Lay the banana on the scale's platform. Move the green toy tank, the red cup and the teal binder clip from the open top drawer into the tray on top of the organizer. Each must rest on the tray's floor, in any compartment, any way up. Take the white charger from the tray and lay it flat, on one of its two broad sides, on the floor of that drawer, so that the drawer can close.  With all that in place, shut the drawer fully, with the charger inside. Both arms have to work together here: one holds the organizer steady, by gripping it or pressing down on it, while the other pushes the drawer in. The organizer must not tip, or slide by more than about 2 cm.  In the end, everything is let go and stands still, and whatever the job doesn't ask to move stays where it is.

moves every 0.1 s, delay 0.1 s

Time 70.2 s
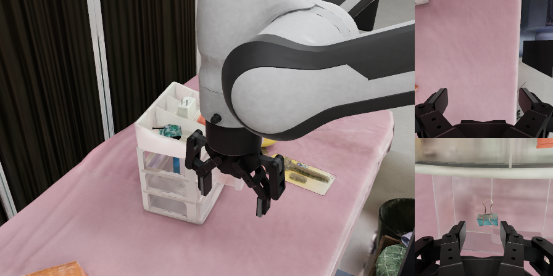C533 R518642450496599484534517593042e622520447 L511610377502600501586499450085e612524317

R496511503504496500500
R495510503505496500500
R495510502505496500500
R494510501505496500500
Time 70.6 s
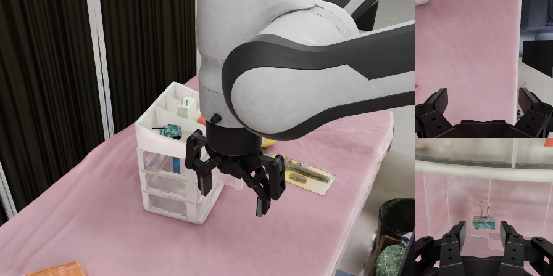C533 R519646450497599486530514594042e620521448 L511610377502600501586499450085e612524317

R494508500504498500500
R493505499503499500500
R493502499
R493500500
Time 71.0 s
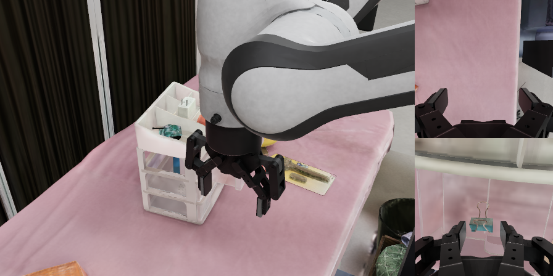C533 R519648450499599488527512596042e618521449 L511610377502600501586499450085e612524317

R493500500
R493500500
R494500500
R495500500
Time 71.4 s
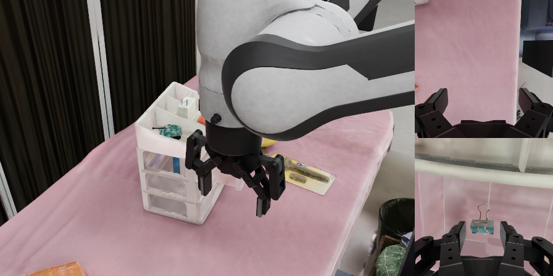C533 R518648450498599489527511596042e618521449 L511610377502600501586499450085e612524317

R497501501
R499501502
R500500502
hold
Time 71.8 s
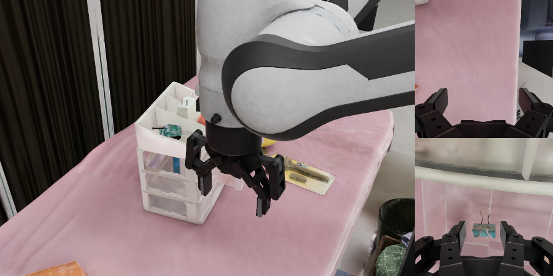C533 R517648450498599490527511596042e617522450 L511610377502600501586499450085e612524317

hold
hold
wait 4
R501499500500500500460
R501500500500500500460
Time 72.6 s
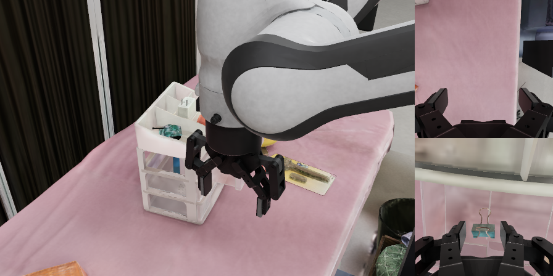C533 R517648450498599490527511596041e617522450 L511610377502600501586499450085e612524317

R501500500500500500461
R501499500500500500470
R502500500500500500473
R502500500500500500473
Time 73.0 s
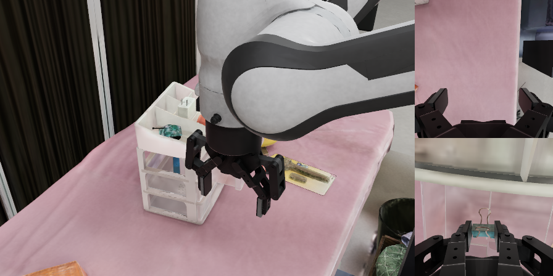C533 R517648450498599490527511596027e617522450 L511610377502600501586499450085e612524317

R502500500500500500473
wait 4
R502495501
R502490501
R500472502501502500490
R499456502501504500490
R494442502501510499490
R488433503501517498490
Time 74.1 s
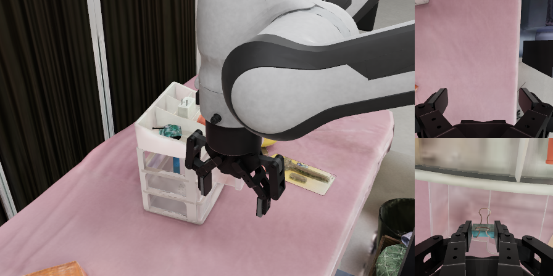C533 R516642451497600491529510595027e620521448 L511610377502600501586499450085e612524317

R480439504502522497490
R473448504502526497490
R465468505502527496490
R459484506502528496490
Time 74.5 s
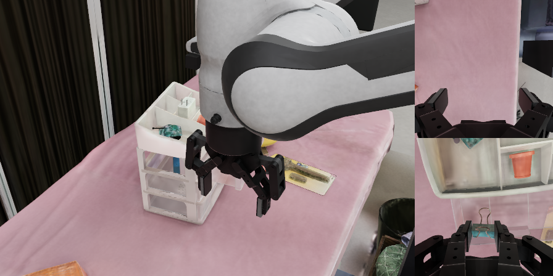C533 R511624452496600494548507587027e624519445 L511610377502600501586499450085e612524317

R456497505501528495490
R455504505500528495490
R458507505500528495490
R462506505501527495490
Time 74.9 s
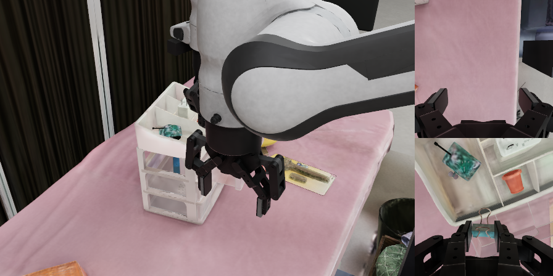C533 R501621454496600498570504571027e618521448 L511610377502600501586499450085e612524317

R470504504501522496490
R477502503501517496490
R484501502500511497490
R489500502500506498490
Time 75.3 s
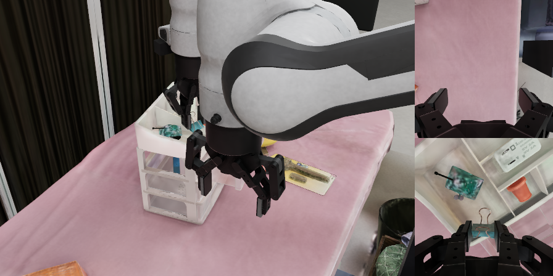C533 R494622454498600499584502555027e611525452 L511610377502600501586499450085e612524317

R492500502500503498490
R495500502
R495508501
R495515501
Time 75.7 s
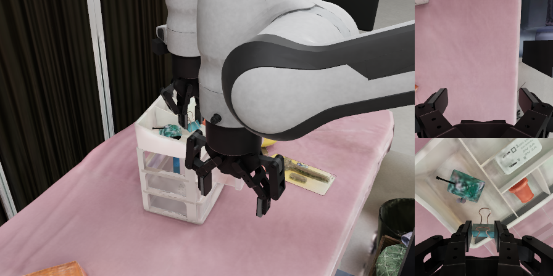C533 R493622455499600499585502552027e609525453 L511610377502600501586499450085e612524317

R495515501
R495517501
R494516502
R493514502
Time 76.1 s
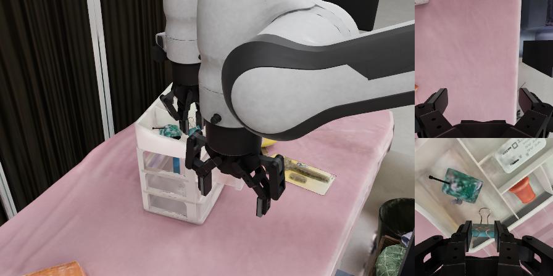C533 R494626455501600499585500552027e607526454 L511610377502600501586499450085e612524317

R493513502
R494512502
R494512503
R495512503
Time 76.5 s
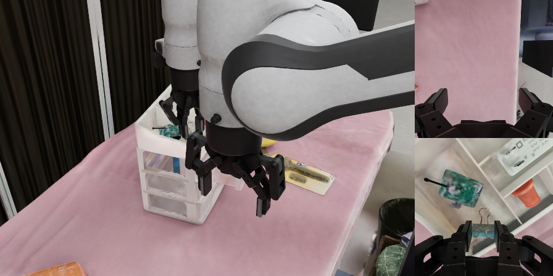C533 R493629455502600499585499552027e606527454 L511610377502600501586499450085e612524317

R495512503
R496510502
R497507502
R497505501
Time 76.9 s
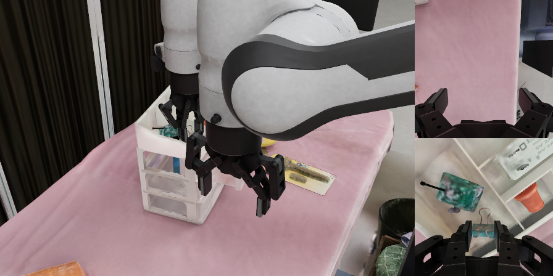C533 R493631456502600498585499552027e605528455 L511610377502600501586499450085e612524317

R497503501
R497503501
R497503501
R498503501
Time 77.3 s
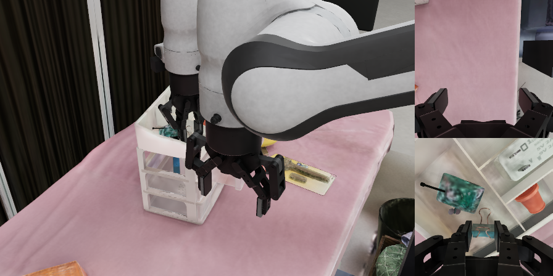C533 R492632456501600499586500552027e605528455 L511610377502600501586499450085e612524317

R499503500
hold
hold
hold
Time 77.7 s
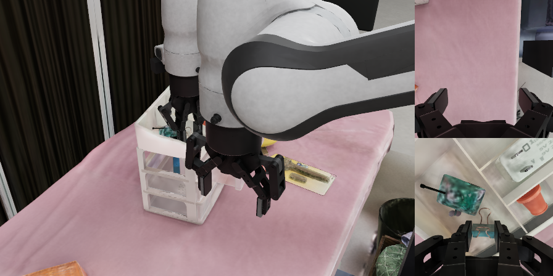C533 R492633456500600499586500552027e604528455 L511610377502600501586499450085e612524317

hold
R500500500500500500514
R500500500500500500508
R500500500500500500508
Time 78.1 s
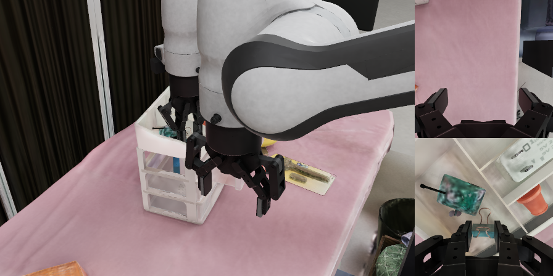C533 R492633456500600499586500551031e604528455 L511610377502600501586499450085e612524317

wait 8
R500494500
R500488501
R499476505499497498500
R498465509498494497500
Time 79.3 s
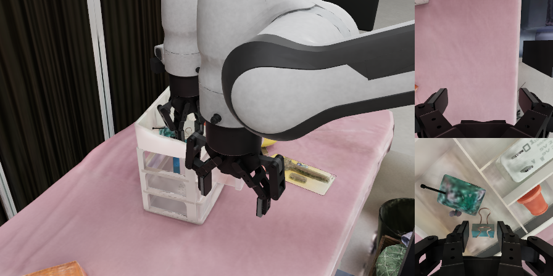C533 R492632456500600499586500551035e604528455 L511610377502600501586499450085e612524317

R498461517495488493523
R498461524492482490523
R497465528489478488520
R493471530486477487510
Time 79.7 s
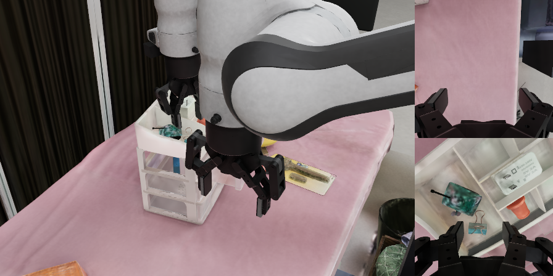C533 R492623461506600499580496560052e604529456 L511610377502600501586499450085e612524317

R489476529484476487500
R487479527483476487500
R486483523484477488500
R487486519485479489500
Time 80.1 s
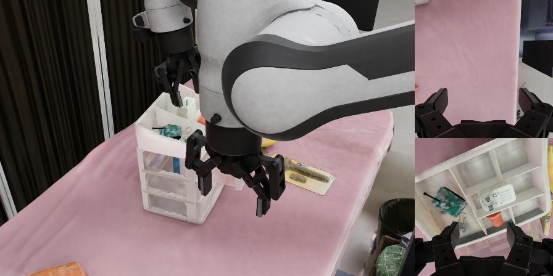C533 R491616471520598493565493576058e597535462 L511610377502600501586499450085e612524317

R488489516488482491500
R489492509491486494500
R491493507492487494500
R493493506492487494500
